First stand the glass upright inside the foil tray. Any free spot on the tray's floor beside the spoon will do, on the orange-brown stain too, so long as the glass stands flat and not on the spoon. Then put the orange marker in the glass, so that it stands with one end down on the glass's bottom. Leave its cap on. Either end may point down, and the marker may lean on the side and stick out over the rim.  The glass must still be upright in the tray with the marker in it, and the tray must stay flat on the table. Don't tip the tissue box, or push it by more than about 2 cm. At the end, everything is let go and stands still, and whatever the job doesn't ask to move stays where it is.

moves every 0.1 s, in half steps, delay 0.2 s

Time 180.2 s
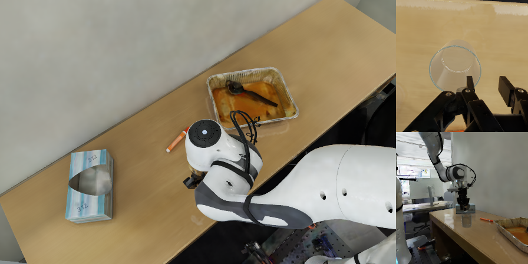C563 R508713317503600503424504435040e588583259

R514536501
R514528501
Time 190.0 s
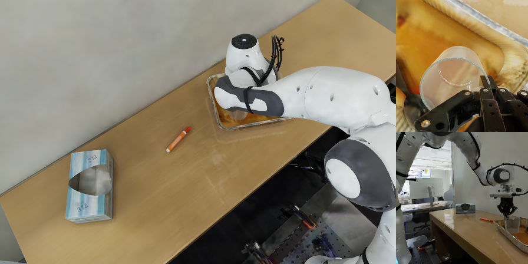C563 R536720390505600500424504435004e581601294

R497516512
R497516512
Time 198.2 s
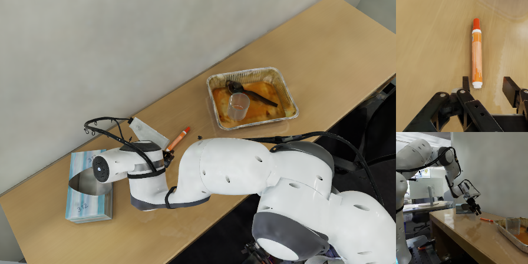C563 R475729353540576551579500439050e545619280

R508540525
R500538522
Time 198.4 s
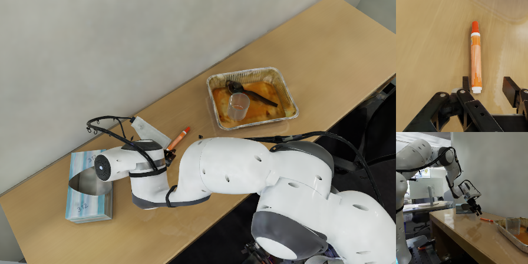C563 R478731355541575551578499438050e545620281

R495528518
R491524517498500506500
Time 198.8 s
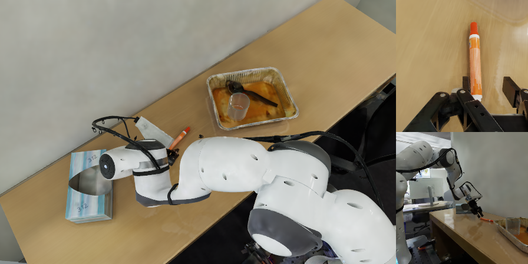C563 R479734357542575551578499437050e545621282

R493528520498500506500
R493528518498498506500
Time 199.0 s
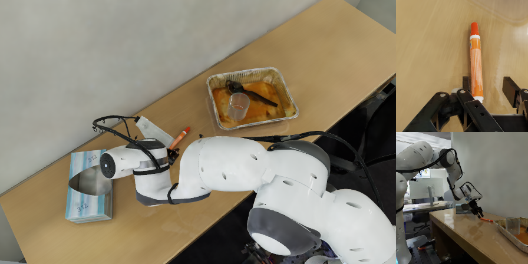C563 R479735357542575551578499437050e545622282

R491524515498498506500
R491518511498498506500
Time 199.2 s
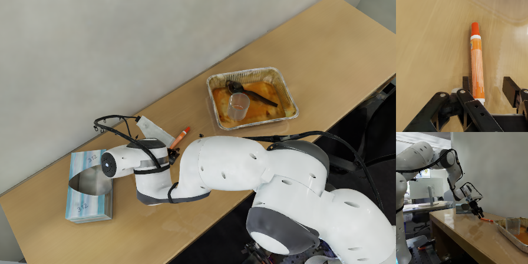C563 R480736358542575551578499437050e544622283

R489514509
R487512507
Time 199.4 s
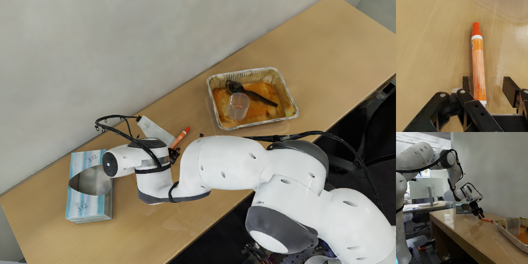C563 R480737359542575551578499437050e544623283

R487512507498498504460
R489514507498498504460
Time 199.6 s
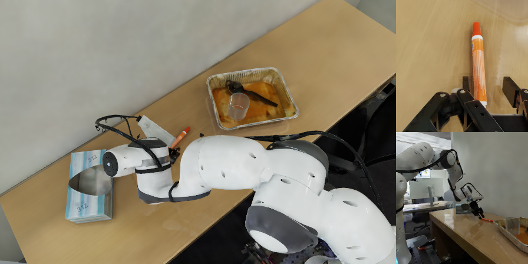C563 R480737359542575551578499437050e544623283

R492512505498500504460
R494510504498500502463
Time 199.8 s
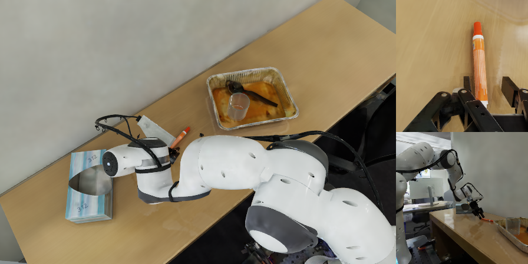C563 R479737359542575551578500437036e544623283

R496506502498500502474
R496502498498500502484
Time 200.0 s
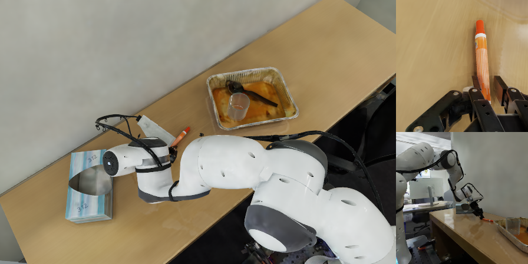C563 R479738360541576551578500437016e544624284

R498502496498500500485
R498502496498500500485
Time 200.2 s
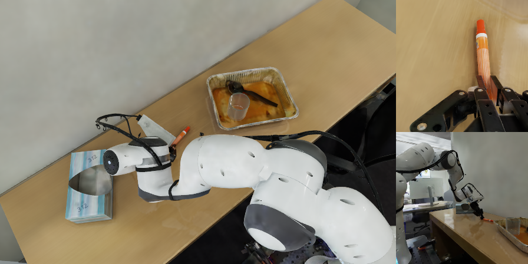C563 R479738360541576551578500437015e544624284

R500502496
R500502496
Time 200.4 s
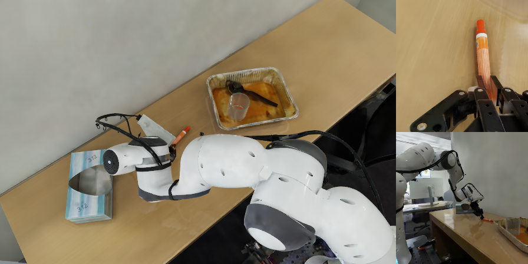C563 R479738360541576551578500437015e544624284

R502502496
R502502496
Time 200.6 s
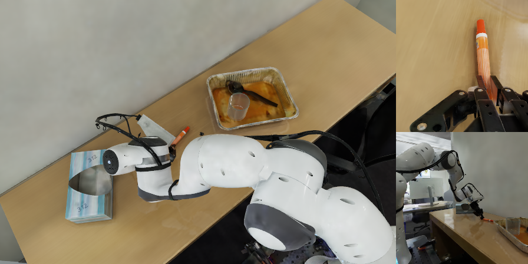C563 R478738360540576550578500437015e544624284

R502502496
R502502496
R502502498
R502502498
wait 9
R502478498
R502456498
R504428500496500502490
R506400502494500506490
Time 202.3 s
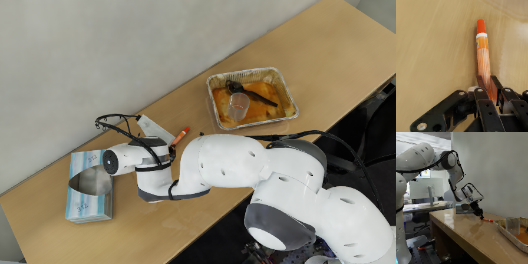C563 R478738360541576550578499437015e544624284

R515376509487500513490
R523366512481500519490
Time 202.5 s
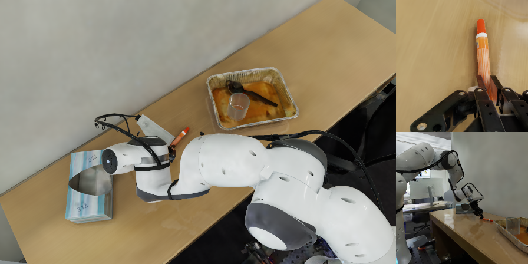C563 R478736359540578548578499438015e546623284

R541368513474500522490
R551376512472500526490
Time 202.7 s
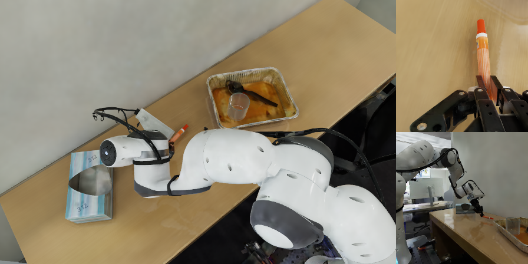C563 R477728361537581544578499437015e549619285

R561388514470498530490
R567398515470496530490
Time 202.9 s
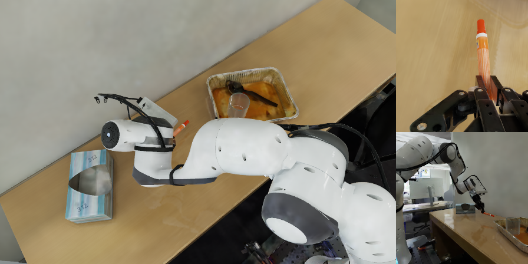C563 R480720362533587537577497436015e554613286

R575410517472496530490
R579418519472498530490
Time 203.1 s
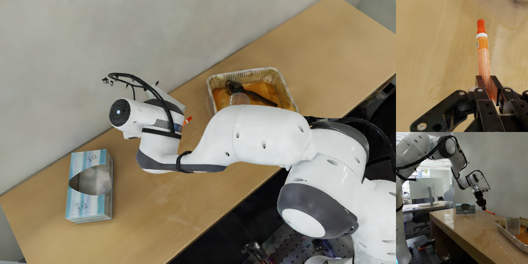C563 R483714365527592528577497436015e560608288

R583428520472498530490
R585436522474498530490
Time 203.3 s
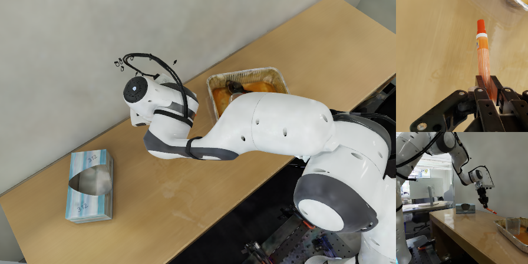C563 R488709367520596519577497436015e567605289

R584442526474498530490
R584446526474498530490
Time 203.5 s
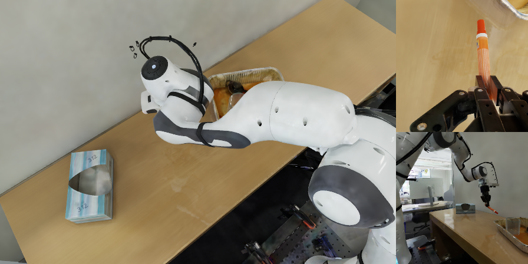C563 R494705369513599510577496437015e572602290

R584448528474498530490
R586450526474498528490
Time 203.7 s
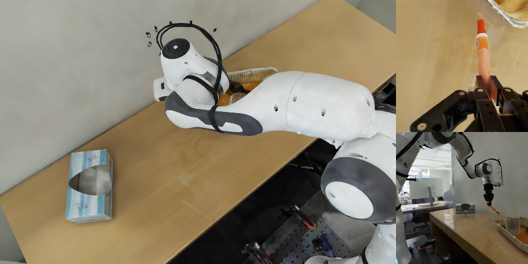C563 R499702372505600502577497437015e577600291

R589448524472498526490
R587446524472500526490
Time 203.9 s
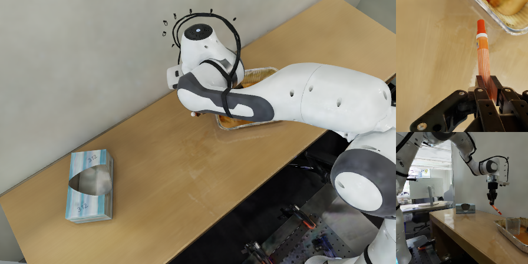C563 R505700376497600494578499437015e582599293

R580442528472500526490
R578442531472500526490
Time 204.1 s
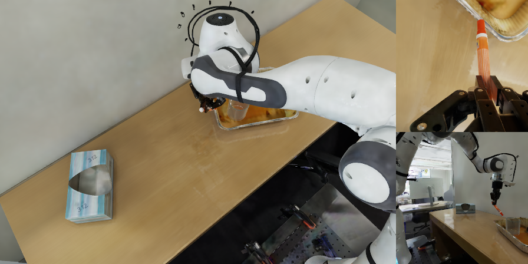C563 R512698378490598485578499437015e586599294

R574446535472498526490
R569452539472498526490
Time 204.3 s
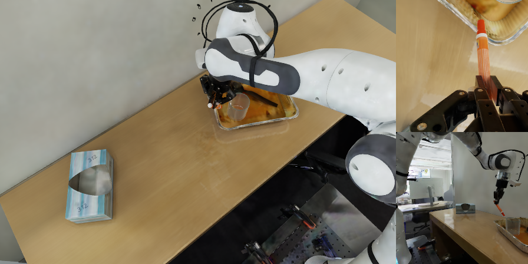C563 R519695380483596477577499437015e590599296

R546468533479498519490
R538476533485498513490
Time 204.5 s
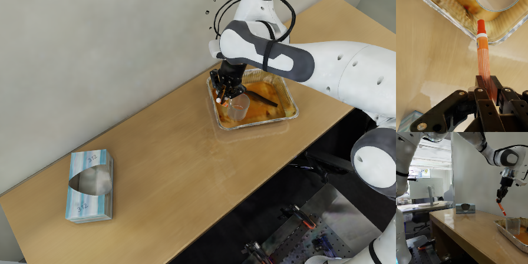C563 R525691382477593470578499437015e593601298

R530480528489498509490
R528478526491500507490
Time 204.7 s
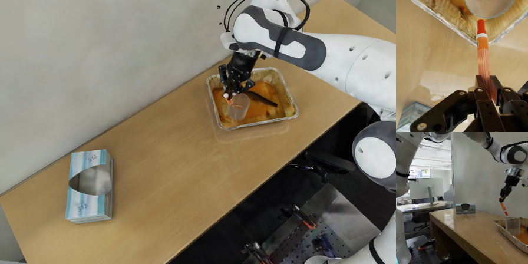C563 R529690384473590465578499437015e595603301

R526476524494500506490
R527478522
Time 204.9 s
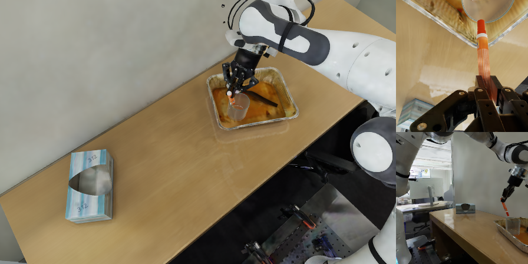C563 R531690386471588463578499437015e597605303

R525482520
R521484515
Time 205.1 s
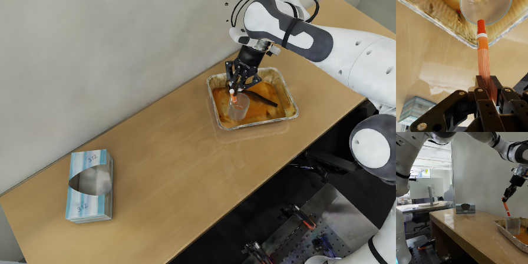C563 R534689387470587461578499437015e597606305

R519484513
R521486513
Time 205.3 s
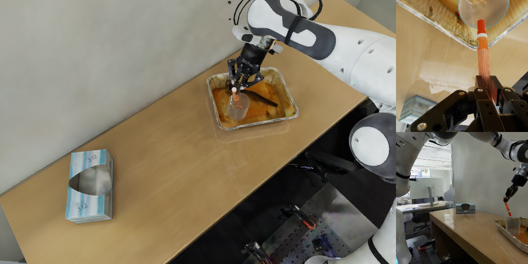C563 R535689388469587461578500437015e598607305

R523486514
R523486514
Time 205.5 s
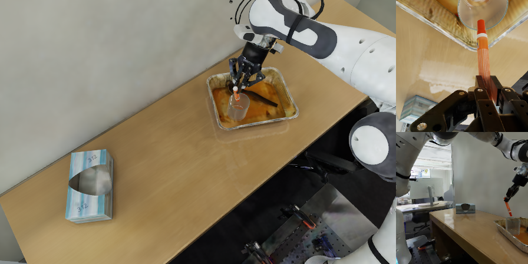C563 R536689389469587461578500437015e598608306

R519488509
R514488507
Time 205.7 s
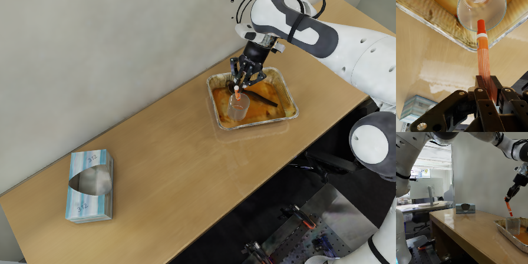C563 R537688390468586461578500437015e599608306

R510488505
R508488505
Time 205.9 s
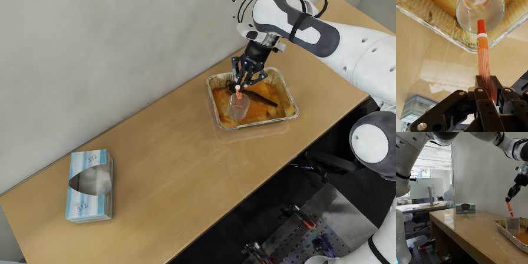C563 R537688390468586461578500437015e599608306

R508488505
R508490505
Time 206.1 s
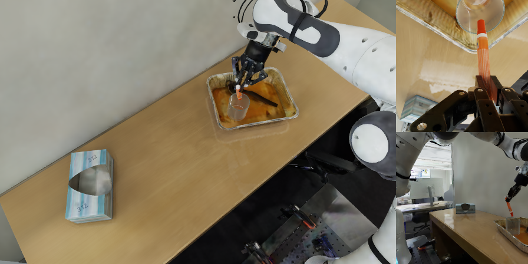C563 R538688390468586461578500437015e599608306

R508494503
R506498500
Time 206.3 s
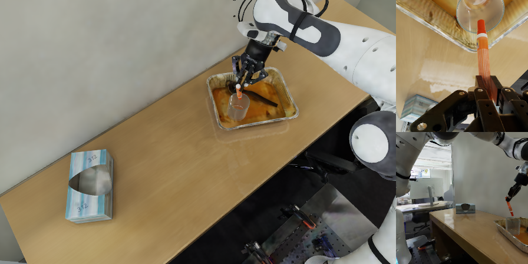C563 R538687391468586461578500437015e599608306

R504500498
R504500498
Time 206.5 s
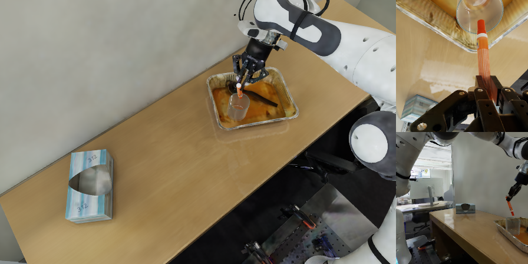C563 R538687391469587461578500437015e599608306

R504500498
R504498498
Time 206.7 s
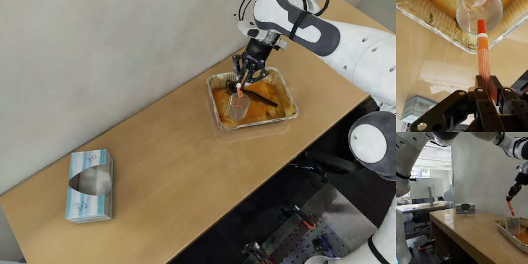C563 R538687391469587461578500437015e598608306

R504498498
R504498498
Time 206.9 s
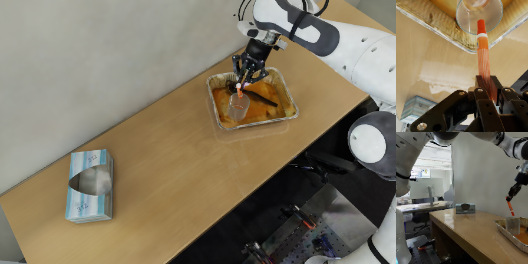C563 R538687391470587461578500437015e598608306

R502498498
hold
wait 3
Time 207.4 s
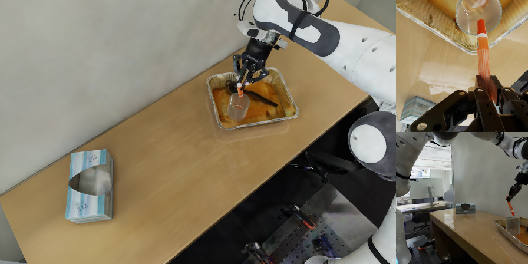C563 R538687391470587462578500437015e598608306

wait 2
R502526498
R502548500
R504576504
R501594512
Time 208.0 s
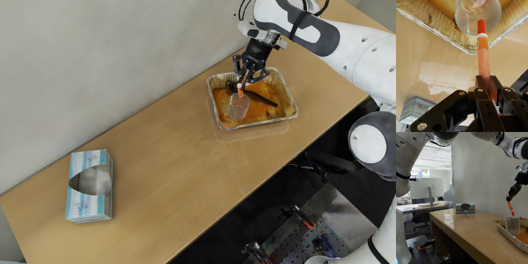C563 R539688390470587461578498438015e598608306

R497580516
R495578518
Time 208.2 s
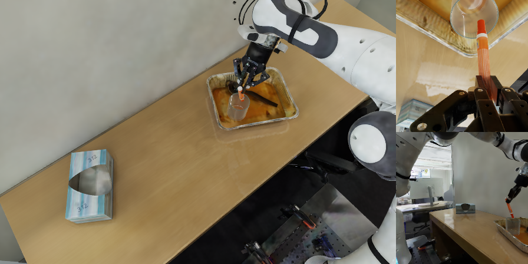C563 R540693390471587460578498438015e599609307

R493568520
R493564520506500504490
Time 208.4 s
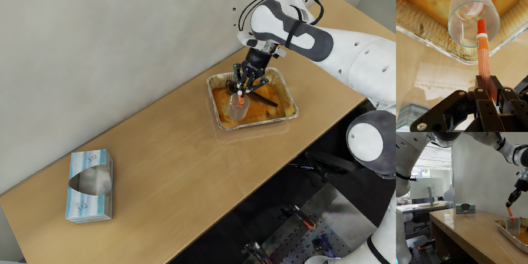C563 R540698390471587460578497438015e599610308

R493556518506500504490
R493550516
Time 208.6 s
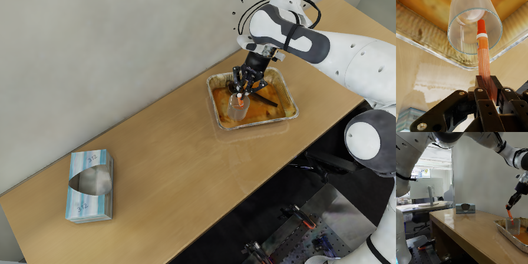C563 R541702390471587460578497438015e599611309

R491544515
R491540515
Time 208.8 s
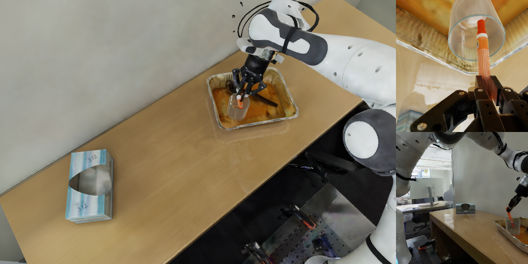C563 R541705391470587460578498438015e599612310

R491538515
R493538516
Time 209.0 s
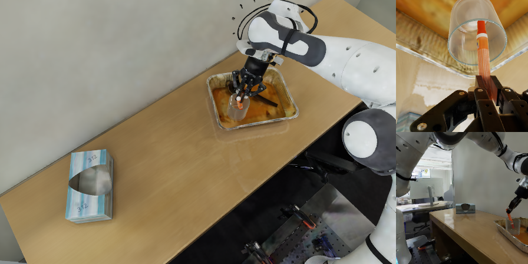C563 R541707391470587460578498438015e599613310

R493538516
R491536515
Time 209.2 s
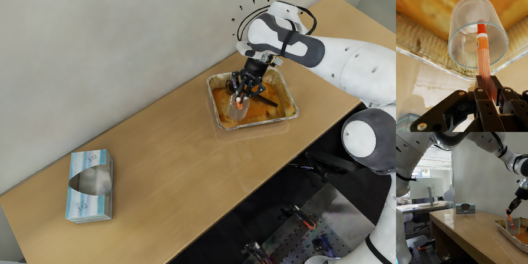C563 R541708391470587460578498438015e599613310

R491530515
R491524513
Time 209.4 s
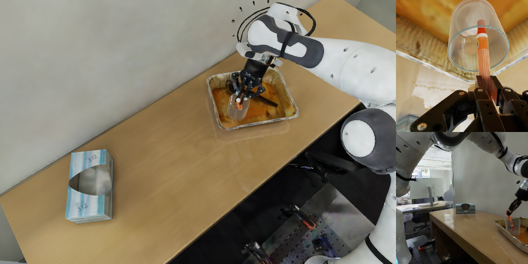C563 R541710391470587460578498438015e599614311

R491520513
R491518513
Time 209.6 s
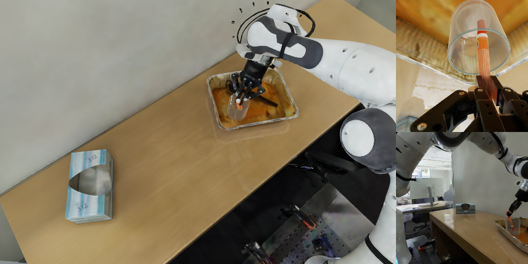C563 R541711391470587460578498438015e599614311

R491516513504502502521
R491516513504502502521
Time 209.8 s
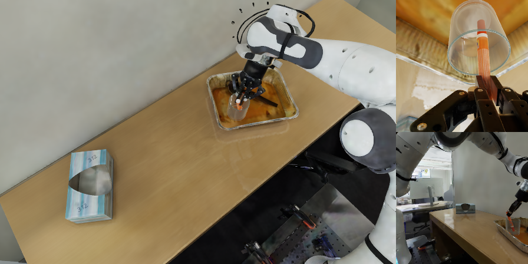C563 R541711391470587460578498438015e599614311

R491516511504500502521
R493512508502500502512
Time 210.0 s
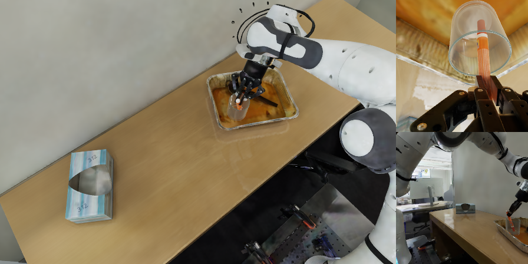C563 R541711392470587461578499437023e599614311

R494506504
hold
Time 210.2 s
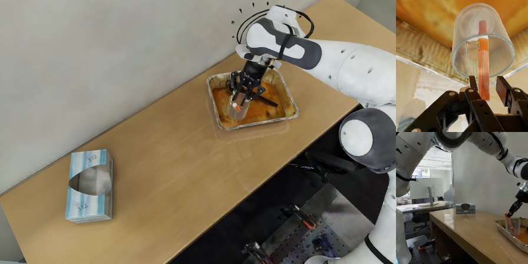C563 R540713393470587462578500438036e598615312

hold
R498496502
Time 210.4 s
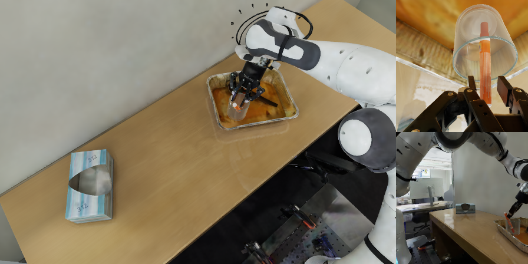C563 R540713393470587462578500437036e598615312

R498496502
R498496502
R498496502
R498496502
R498496502
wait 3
